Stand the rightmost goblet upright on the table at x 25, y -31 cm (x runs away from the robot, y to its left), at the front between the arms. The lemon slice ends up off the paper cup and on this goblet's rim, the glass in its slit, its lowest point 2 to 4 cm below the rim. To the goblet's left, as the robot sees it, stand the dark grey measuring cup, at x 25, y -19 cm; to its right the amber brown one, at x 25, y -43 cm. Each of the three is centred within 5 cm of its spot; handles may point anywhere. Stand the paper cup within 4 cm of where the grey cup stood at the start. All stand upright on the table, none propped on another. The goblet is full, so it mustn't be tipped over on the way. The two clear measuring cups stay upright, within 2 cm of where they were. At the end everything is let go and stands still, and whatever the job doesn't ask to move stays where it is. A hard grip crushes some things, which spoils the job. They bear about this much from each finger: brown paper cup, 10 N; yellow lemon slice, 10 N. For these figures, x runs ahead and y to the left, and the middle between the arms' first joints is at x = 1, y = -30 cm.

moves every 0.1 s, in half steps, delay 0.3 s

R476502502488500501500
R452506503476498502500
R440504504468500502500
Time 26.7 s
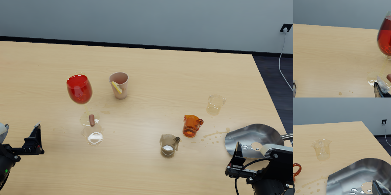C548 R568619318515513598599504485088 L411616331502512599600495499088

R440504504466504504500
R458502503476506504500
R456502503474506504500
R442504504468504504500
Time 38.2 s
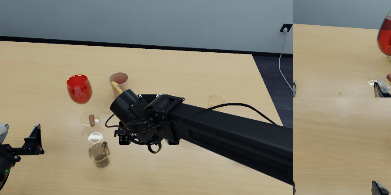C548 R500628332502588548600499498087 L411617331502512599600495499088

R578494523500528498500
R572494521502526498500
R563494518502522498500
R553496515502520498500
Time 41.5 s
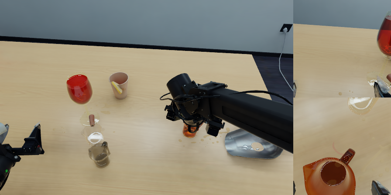C548 R535636349523587544590498456087 L411617331502512599600495499088

R497520510
R497520510
R496518506
R494510504
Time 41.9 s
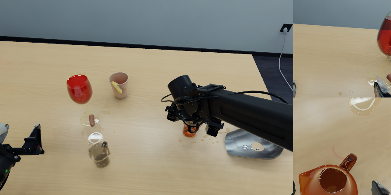C548 R536639351523587544590498456087 L411617331502512599600495499088

R494506502
R494506502498498504460
R494506502498498504460
R492504503498496502461
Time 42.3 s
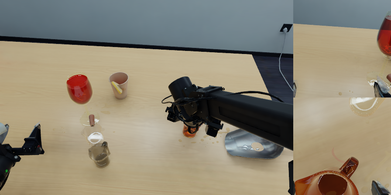C548 R536641351523587544590498456087 L411617331502512599600495499088

R496504500498498502475
R496504500498498502475
R496502500500498502475
R498502498
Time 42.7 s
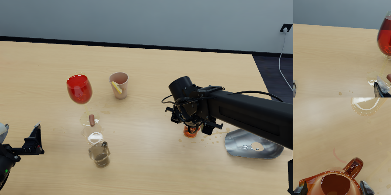C548 R536641352522587544590499457060 L411617331502512599600495499088

hold
R498502498
R498502498
hold
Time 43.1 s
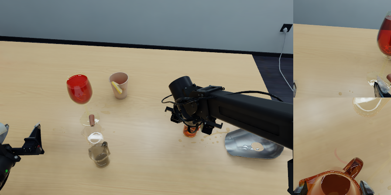C548 R536641352522587545591499458060 L411617331502512599600495499088

hold
R500482496
R500462496
R492458474500486498490
R486456463504472496490
R481474449504462496490
R481486447504460496490
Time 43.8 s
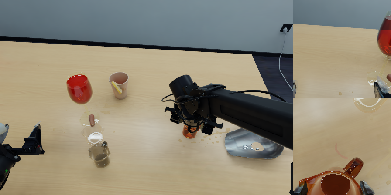C548 R535639350519588543591500460060 L411617331502512599600495499088

R481490449504460498490
R477486453506460500490
R477486453506460498490
R475488452506460498490
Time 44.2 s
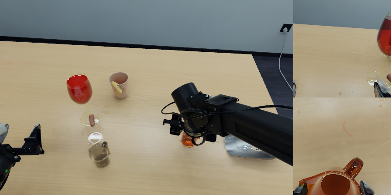C548 R531637339509589545598500482060 L411617331502512599600495499088

R477490451506460498490
R477490451506460500490
R477490451508460499490
R477490455508464499490
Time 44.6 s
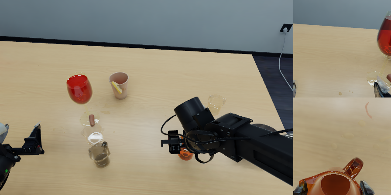C548 R526636327496589546600500508060 L411617331502512599600495499088

R484490473506474500490
R489498485506482500490
R493508486504486498490
R491510489504488498490
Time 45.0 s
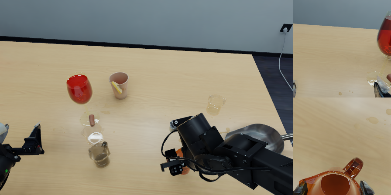C548 R522636317484588544595501532060 L411617331502512599600495499088

R492502497506490500490
R494500504508494501490
R497502508508498501490
R499506510506500500490
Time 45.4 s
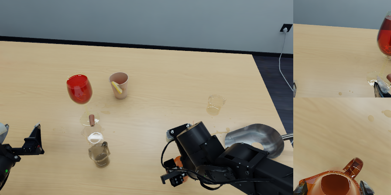C548 R521639312481589542591501541060 L411617331502512599600495499088

R499506512506502500490
R499506512
R501504508
R504504504
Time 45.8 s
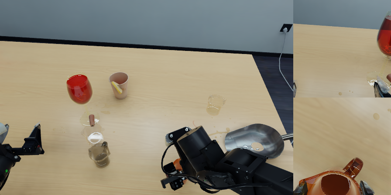C548 R520641312479588542590501543060 L411617331502512599600495499088

R506504500
R506504500500502496528
R506504500500502496528
R506502502500502498522
